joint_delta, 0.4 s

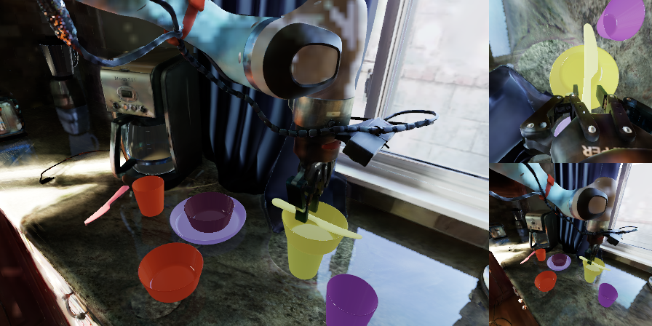R joints -19 19 0 -98 0 118 -111, 611 -210 148, -2 0 -100, -100 -3 2, 37. Camera 193 -407 481, 68 57 -47, 64 -76 1

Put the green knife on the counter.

R496494502479502528487499
